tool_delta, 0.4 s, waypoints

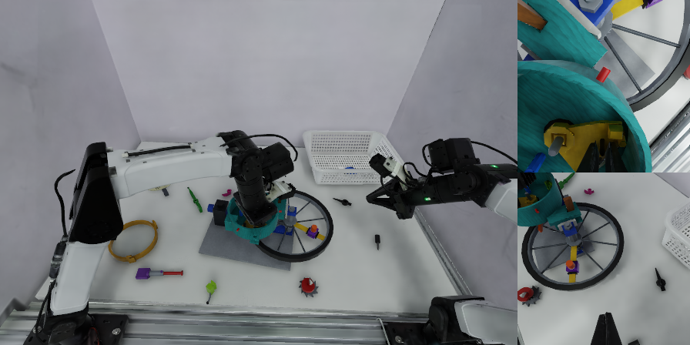R 297 455 425, -61 67 43, 58 0 82, 0. L 14 516 396, 15 98 10, 52 1 -85, 4. Camera 666, 2 66 75, 100 -2 0

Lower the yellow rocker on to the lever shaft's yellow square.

R500500500500500500500 L500500500501500499512
